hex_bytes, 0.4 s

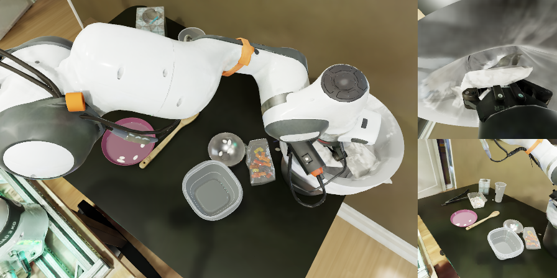R 314 657 314, 29 95 13, -39 -1 92, 19. Camera 852, 0 89 45, 100 0 0

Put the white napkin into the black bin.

8008048028097F17F956D
